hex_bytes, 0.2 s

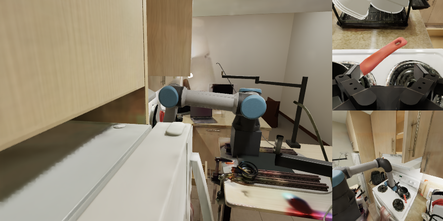R -118 724 1299, 15 63 76, 98 -1 -19, 85. Camera 883, 0 26 97, 100 0 0

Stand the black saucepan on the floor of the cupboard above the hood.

6C16D57667827D6864000
